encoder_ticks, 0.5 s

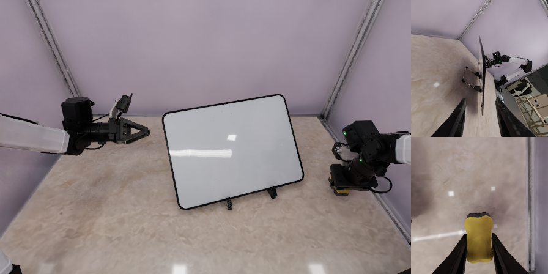R joints 1 86 49 -35 7 5, 309 -410 48, 30 -11 -95, -9 -99 9, 37. L joints -7 109 60 33 75 -32, 407 188 186, 13 -99 -8, -66 -15 74, 48. Camera -86 2 583, 76 0 -65, 0 -100 -1
2065,3030,2604,1654,2125,2101,37,1973,3293,2736,2419,2902,1689,48

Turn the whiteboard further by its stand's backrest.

2060,3066,2556,1736,2068,2061,54,1985,3274,2728,2380,2926,1718,48
